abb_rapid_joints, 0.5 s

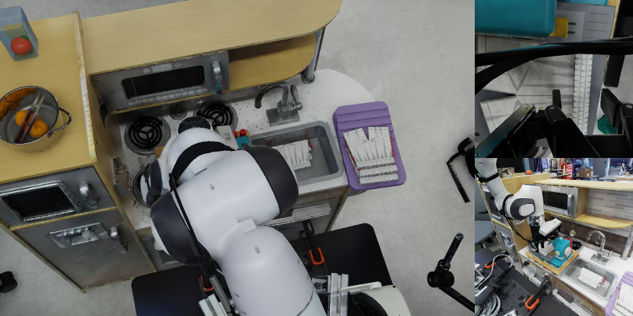R joints 23 42 -8 -122 19 163 -100, 531 114 99, 1 -1 -100, -99 -15 -1, 42. Camera -21 131 1462, 41 -8 -91, -19 -98 0
MoveAbsJ [23.1,42.0,-8.5,-122.3,19.2,163.4,-100.2], vmax, fine, tool0;
g_MoveTo 42.4;

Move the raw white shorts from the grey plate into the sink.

MoveAbsJ [23.6,40.4,-9.0,-123.1,19.1,161.7,-99.5], vmax, fine, tool0;
g_MoveTo 41.8;
